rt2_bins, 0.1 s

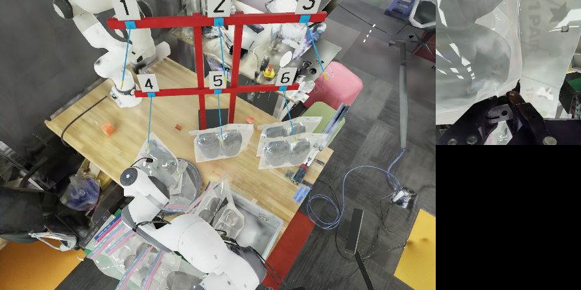R 653 282 242, 10 -19 -98, -87 -49 1, 47. Camera 190 140 1439, 49 -12 -86, -22 -98 1

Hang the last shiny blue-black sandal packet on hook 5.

0 123 116 136 115 129 150 236
